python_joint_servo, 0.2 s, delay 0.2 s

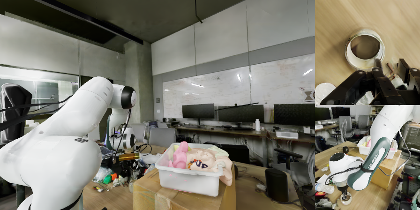R joints 20 44 13 -104 -16 148 -4, 544 347 119, 0 2 -100, -72 69 1, 30. Camera -99 -391 602, 81 58 1, 58 -81 -5
arm.servo_j([0.344, 0.760, 0.218, -1.822, -0.273, 2.585, -0.075])
arm.gripper.move(0.030)

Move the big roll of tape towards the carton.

arm.servo_j([0.367, 0.823, 0.205, -1.736, -0.288, 2.545, -0.081])
